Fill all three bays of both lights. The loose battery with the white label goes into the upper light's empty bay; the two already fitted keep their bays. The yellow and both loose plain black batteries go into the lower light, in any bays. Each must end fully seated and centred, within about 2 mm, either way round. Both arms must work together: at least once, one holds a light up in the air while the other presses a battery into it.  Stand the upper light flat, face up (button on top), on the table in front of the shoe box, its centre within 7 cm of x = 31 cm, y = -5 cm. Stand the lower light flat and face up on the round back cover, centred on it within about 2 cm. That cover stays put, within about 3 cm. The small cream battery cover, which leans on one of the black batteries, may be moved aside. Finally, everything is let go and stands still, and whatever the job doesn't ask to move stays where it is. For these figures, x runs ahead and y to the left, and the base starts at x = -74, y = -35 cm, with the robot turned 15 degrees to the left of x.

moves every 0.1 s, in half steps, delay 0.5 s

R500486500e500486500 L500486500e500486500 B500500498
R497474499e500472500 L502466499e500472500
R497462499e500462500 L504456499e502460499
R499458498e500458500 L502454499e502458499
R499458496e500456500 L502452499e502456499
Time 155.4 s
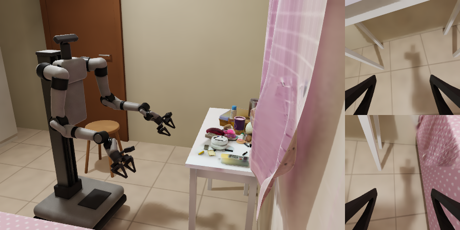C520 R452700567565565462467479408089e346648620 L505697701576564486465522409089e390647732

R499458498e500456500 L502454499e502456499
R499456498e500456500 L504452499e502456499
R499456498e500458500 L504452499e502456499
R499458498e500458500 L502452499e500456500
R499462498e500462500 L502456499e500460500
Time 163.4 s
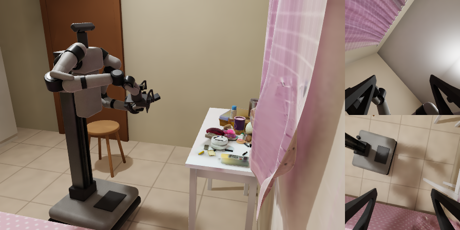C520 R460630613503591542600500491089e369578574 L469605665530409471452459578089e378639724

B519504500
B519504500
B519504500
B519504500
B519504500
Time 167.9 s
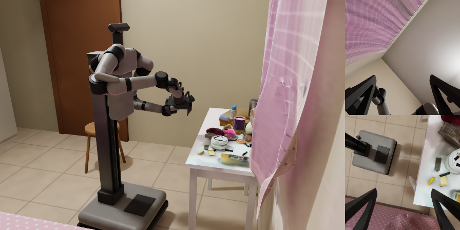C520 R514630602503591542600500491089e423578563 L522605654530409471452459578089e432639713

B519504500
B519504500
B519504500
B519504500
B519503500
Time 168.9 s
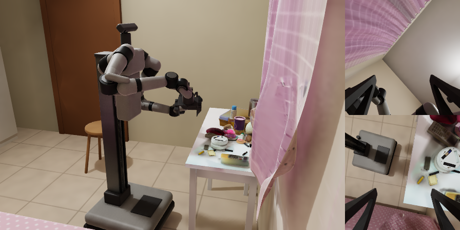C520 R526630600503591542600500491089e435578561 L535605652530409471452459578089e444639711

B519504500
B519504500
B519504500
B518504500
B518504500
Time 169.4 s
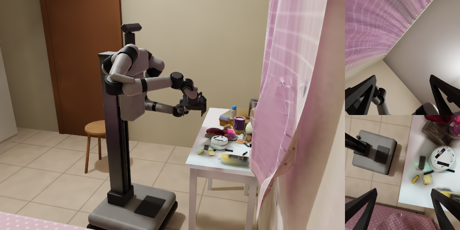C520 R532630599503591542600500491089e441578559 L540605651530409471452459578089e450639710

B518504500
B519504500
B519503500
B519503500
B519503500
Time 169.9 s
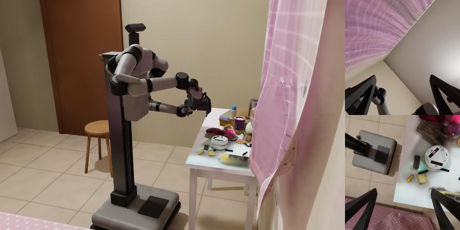C520 R538630598503591542600500491089e447578558 L546605649530409471452459578089e456639709

B519504500
B519504500
B519504500
B519504500
B519504500
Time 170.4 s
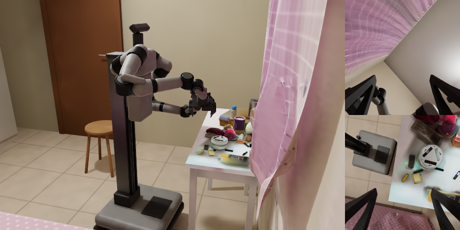C520 R543630597503591542600500491089e452578557 L552605648530409471452459578089e462639707

B519504500
B519504500
B519504500
B519504500
B519504500
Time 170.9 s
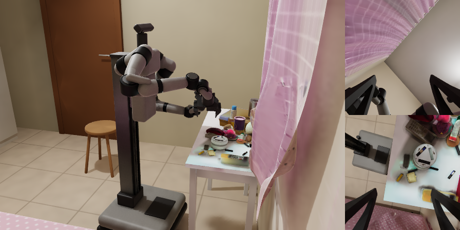C520 R549630595503591542600500491089e458578556 L558605647530409471452459578089e468639706

B519504500
B519504500
B519503500
B519503500
B514503500
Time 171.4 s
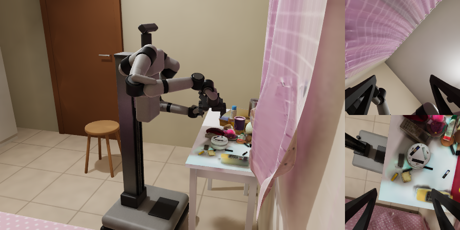C520 R555630594503591542600500491089e464578555 L564605646530409471452459578089e474639705

B509502500
hold
hold
hold
hold
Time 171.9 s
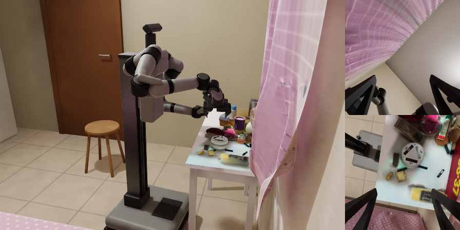C520 R561630593503591542600500491089e470578554 L570605645530409471452459578089e479639704

R507516506500496500500
R513534512498492501500
R528574528498484501500
R537600539498478501500
R538612548498478501500e562556538
R535608551500478500500e563548542
R530582544499484498500
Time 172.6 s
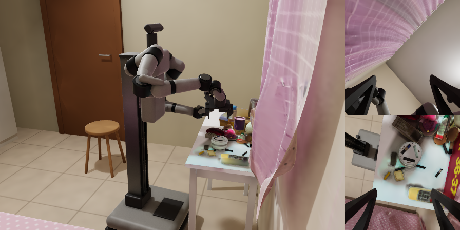C520 R564632592503591542600500492089e473580554 L572605644530409471452459578089e481639703

R525558537499492496500
R508542531
R499532526
R498516511
R501504504
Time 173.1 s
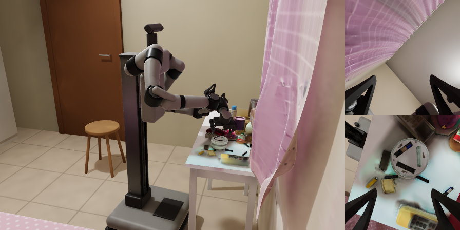C520 R571659600495592539600502509089e485593561 L572605644530409470452459578089e481639703

hold
R501500504
hold
R501500504
hold
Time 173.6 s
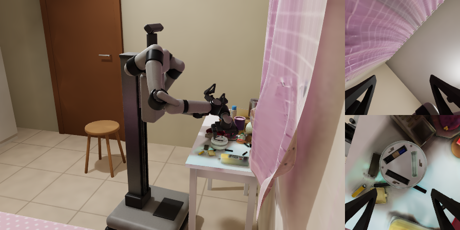C520 R573666605495592538599501512089e488597565 L572605644530409470452459578089e481639703

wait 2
R495514510
R494526517502500499500
R490532519
R494530511
R498524507
R500520506
R497516510
R498512511
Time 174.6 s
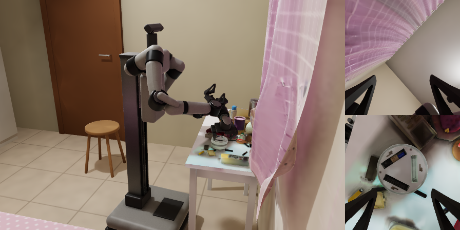C520 R573669607496592539599499512089e488599566 L572605644530409470452459578089e481639703

R498506511
R498502511
R499500509
R499500509
R500498506
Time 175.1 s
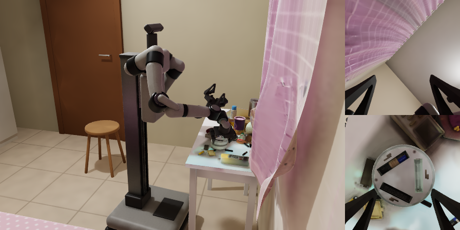C520 R572675610496592539599499512089e489602568 L572605644530409470452459578089e481639703

R500496504
hold
hold
hold
hold
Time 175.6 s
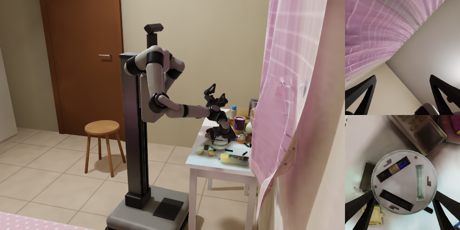C520 R572676612495592539599500512089e489603569 L572605644530409470452459578089e481639703

hold
hold
R499500498501500502481
R499500498501500502481
R500498500500500500483
R500498500500500500483
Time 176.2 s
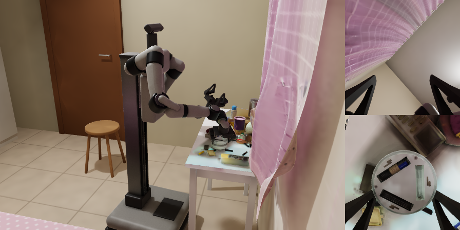C520 R572675612495592539599500512089e489603569 L572605644530409470452459578089e481639703

R500498500500500500483
R499490498
R499480496
R498454494502500499490
R496434491
R499406487508500499490
R499388487516500498490
R496378484520500497490
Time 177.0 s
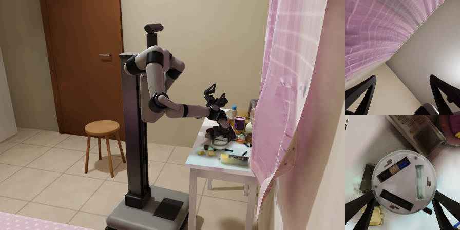C520 R572674613496592539599499512088e488601568 L572605644530409470452459578089e481639703

R491376488520498497490
R490374491522498496490e481436469
R493372492522498496490e485434472
R500372494519498495490
R501374502521498494490
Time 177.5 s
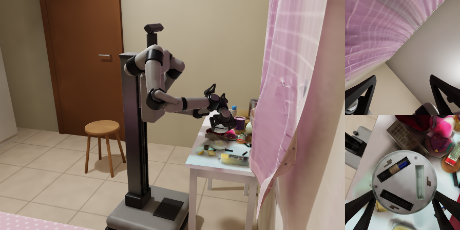C520 R571654612497587549599497512088e486595563 L572605644530409470452459578089e481639703

R507392534520496497490
R517410556518498497490
R528416584518498497490e546482514
R534418598518496495490e555484521
R535434591515498494490
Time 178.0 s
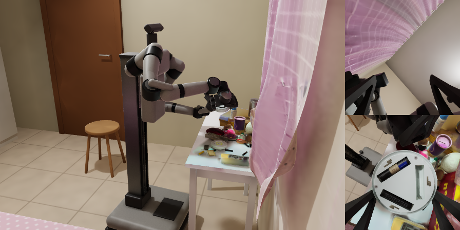C520 R571619612499574568599490511088e483583557 L572605644530409470452459578089e481639703

R531452580513500495490
R522486562508500499490
R516504552
R512510532
R510506520
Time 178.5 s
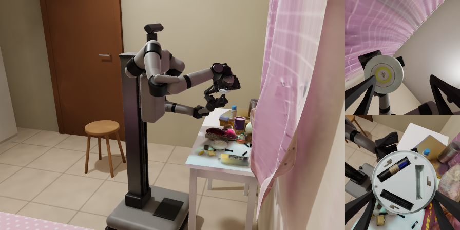C520 R577600630500564577598486511088e491580560 L572605644530409470452459578089e481639703

R505502509
R505498502
R504498500
hold
hold
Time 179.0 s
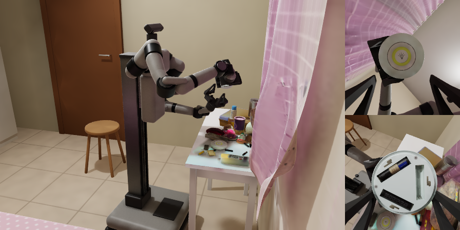C520 R580600641499560580598487511088e497582564 L572605644530409470452459578089e481639703

hold
R498510507
R496522512
R492528514
R492524512
R492522512
R494518511
R492516507
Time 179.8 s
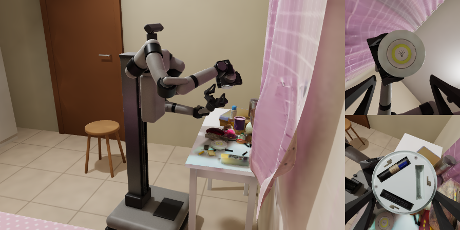C520 R581601642500561579598486510088e498583564 L572605644530409470452459578089e481639703

R490512506
R487506501
R486504497
R486504492
R489504494
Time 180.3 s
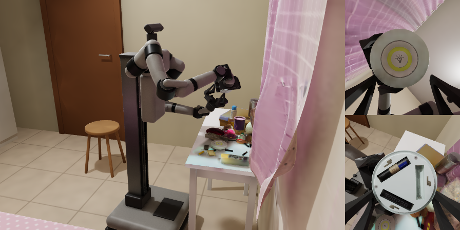C520 R580608644500561579599487510088e497585565 L572605644530409470452459578089e481639703

R494502496
R497500497
hold
R496502500
R496502500
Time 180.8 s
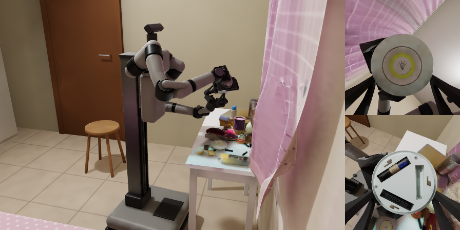C520 R577609644500561579598486510088e496586564 L572605644530409470452459578089e481639703

R497500499
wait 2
L500498500500500500481
L500498500500500500481
L500498500500500500484
L500498500500500500484
L500498500500500500484
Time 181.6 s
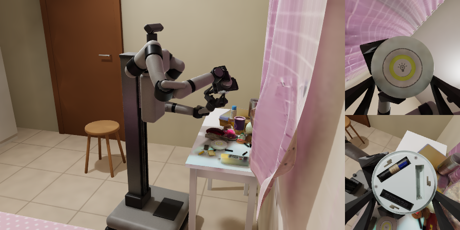C520 R577609644500561579598486511088e495586564 L572605644530409470452459578089e481639703

R499500498500500500514
hold
hold
hold
R501496502
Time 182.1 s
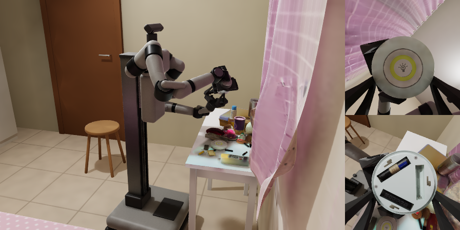C520 R577609644500561579598486511088e495586564 L572605644530409470452459578087e481639703

R501496502
R502498499
R503500497
R503502490
R502504484
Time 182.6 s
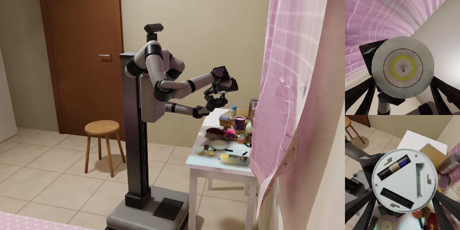C520 R576610644500561579598486510089e494586564 L571605644530409470452459578087e481639703

R502498478
R502494471
R502482465
R498474462
R502474454
R502478450
R504498454489496494495
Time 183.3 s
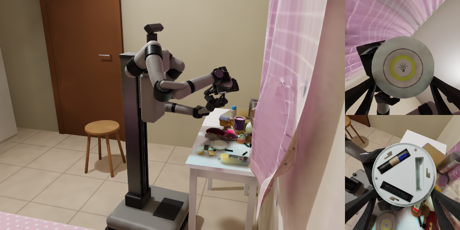C520 R577610641501561580598485511089e494586563 L571605644530409470452459578087e481639703

R501516463479492489495
R502540450458484475482
R505558429444478466485
R510570419439478464482
R515576423438476466490e493474494
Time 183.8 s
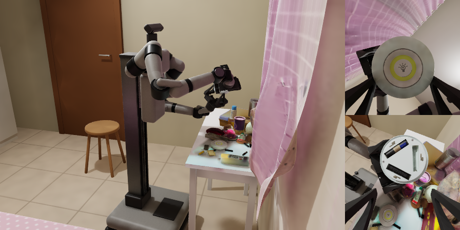C520 R577606631501561579598485511088e491583561 L571605644530409470452459578087e481639703

R529592437441476476493e517490511
R544596449446478482500
R555600466449478485500
R555602481452474486500
R557602480452476486500
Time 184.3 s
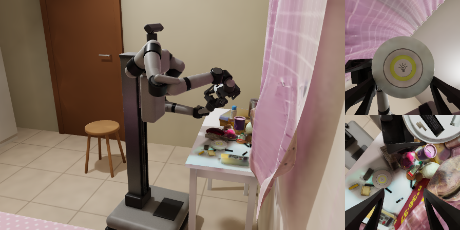C520 R579619616509587548588470537061e489580559 L571605644530409470452459578087e481639703

R558602478452476486500
R551596482462480491500
R541592490472484494500
R532576494485490495500
R523566500497496499500
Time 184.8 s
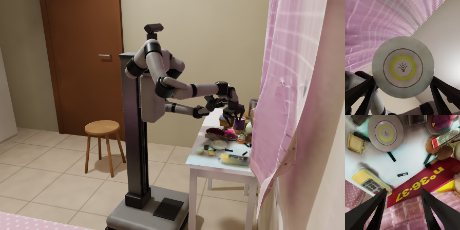C520 R589647601517598503574485566058e498583565 L571605644530409470452459578087e481639703

R517544500
R514526503
R509508507
R508498510
R504496505
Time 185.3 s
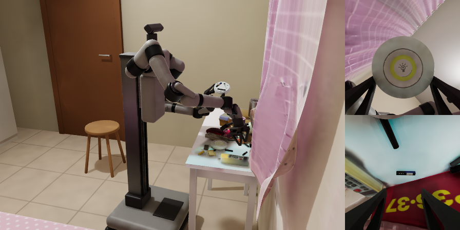C520 R599671595524595479564501577058e507591576 L571605644530409470452459578087e481639703

R504496505
R503496503
R503496503
R503496503
R503496503
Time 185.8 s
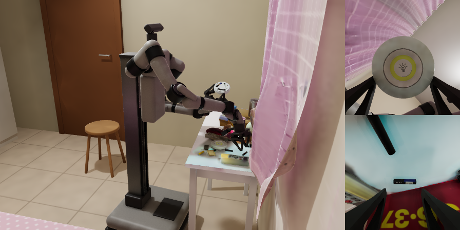C520 R601676594524595479564500577058e510593580 L571605644530409470452459578087e481639703

R503496503
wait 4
R500510496497498499500
R500522494
R499528496
R500528500
R504520500
R504514500
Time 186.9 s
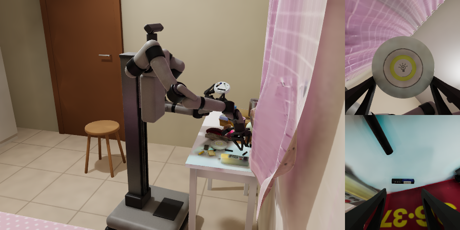C520 R602676595525595479564500577058e510594581 L571605644530409470452459578087e481639703

R501510502
R498508501
R498506501
hold
hold
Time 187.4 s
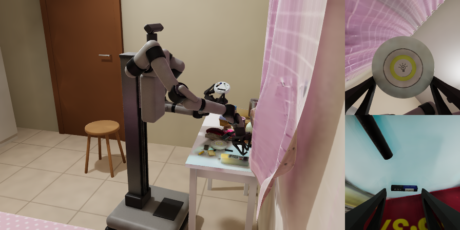C520 R603681593526594478563501577058e512595583 L571605644530409470452459578087e481639703

hold
hold
R498500501500500500480
R498500501500500500480
R499500498500500500491
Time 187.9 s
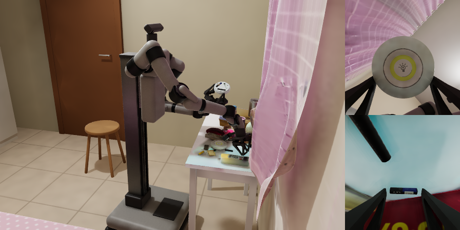C520 R603683593526594479563500578058e513595585 L571605644530409470452459578087e481639703

R499500498500500500495
R500498500500500500495
R498498501500500500495
R496488501500500500505
R493478505
R484450508501498502500
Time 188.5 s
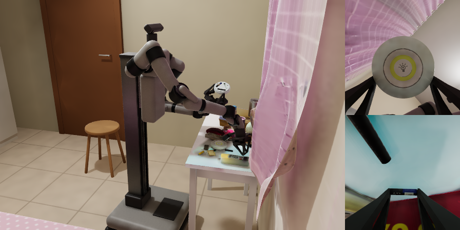C520 R603683593526594479563500578044e512595584 L571605644530409470452459578087e481639703

R478428511503494503500
R479400512505488502500
R473386515508482503500
R467380521510476505500
R466382522512474504500
R467380521512476504500
R470378522512476504500
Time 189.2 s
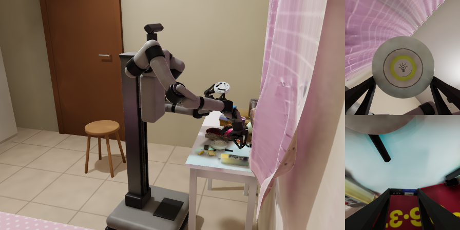C520 R599670599525596485559497581044e508591577 L571605644530409470452459578087e481639703

R471376526512474504500
R470376529512474504500
R468378529512474504500
R471376530512474504500
R476384544515470501500
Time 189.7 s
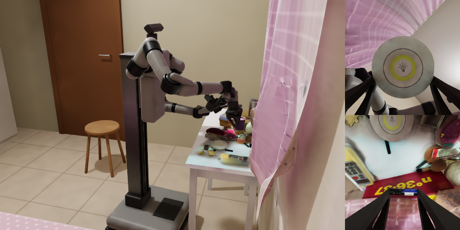C520 R591644608523597502541488591044e503578568 L571605644530409470452459578087e481639703

R481392557519466499500
R489410577525460497500
R495418598529454493500
R498442595526460494500
R498464584522468496500
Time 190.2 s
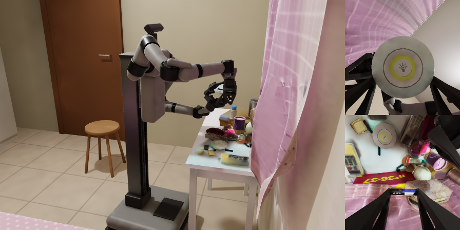C520 R582611619515596523515474595044e503563567 L571605644530409470452459578087e481639703

R500494560514482497500
R502516544508492499500
R500530523
R500520517
R500506511
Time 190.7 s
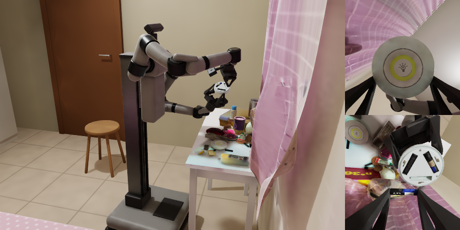C520 R581596636508589545485457589044e510560573 L571605644530409470452459578087e481639703

R500496506
R500494504
R500494504
R501494504
R501494502
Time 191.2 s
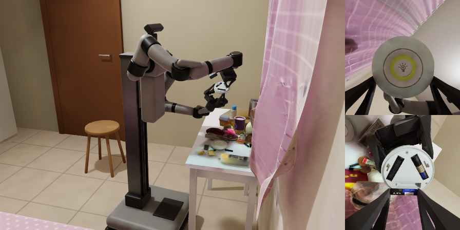C520 R581600643505587549480452586044e514566577 L571605644530409470452459578087e481639703

R501496502
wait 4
R498502507498498501500
R499506513
R500508511
R500510504
R500508500
R499508498
R499506498
R499506496
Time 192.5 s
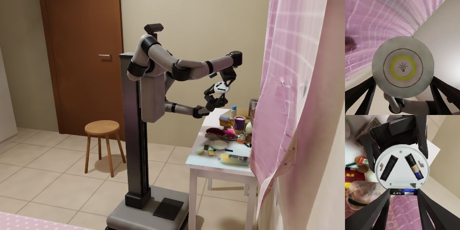C520 R581599646505586550478452585044e515566577 L571605644530409470452459578087e481639703

R499506496
R499504496
R499504498
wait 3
R499504498
R499508498
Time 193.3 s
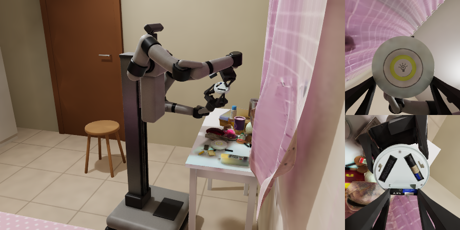C520 R581600646505587550479452585044e515567578 L571605644530409470452459578087e481639703

R499508498
R499504503
R499500503498500501514
R501498502498500501506
hold
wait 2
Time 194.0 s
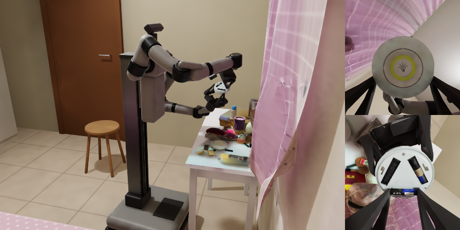C520 R581602646505587549479453586044e515568578 L571605644530409470452459578087e481639703

hold
hold
R500490494
R499480487
R498474488
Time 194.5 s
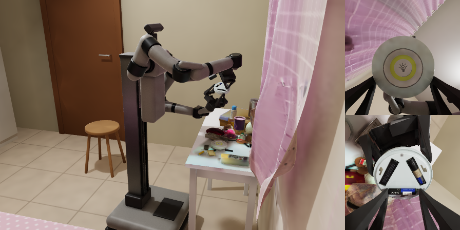C520 R581602647504587549479453586050e515567578 L571606644530409470453459578087e481639703

R501474485
R498484488502498499486
R499492492502498499486
R499500498502500499475
R499504503502500499483
R498508507502500499492
R501510508
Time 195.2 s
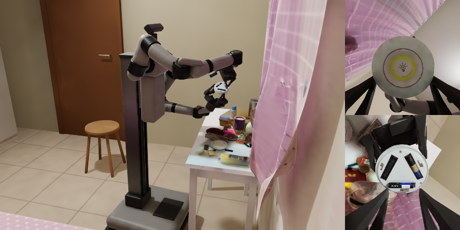C520 R581598645504587549479453586047e515564578 L571605644530409470453459578087e481639703

R501508508
R501506508
R500506511
R499508509
R499508509
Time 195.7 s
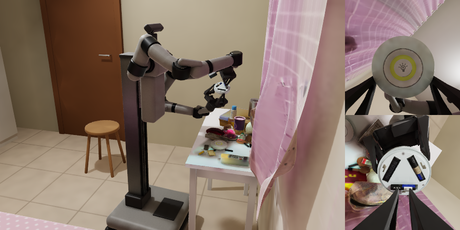C520 R580600645504587548479453586017e515565577 L571605644530409470452459578087e481639703

R499508509
R499502509
R499504509e501496502
R498502507e501494502
R496502506
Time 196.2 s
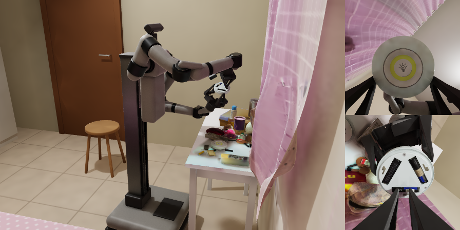C520 R581602646505587548479453586017e515567578 L571606644530409470452459578087e481639703

R496500506 L499496498
R495500504
R495500504
R497500503
R497502503
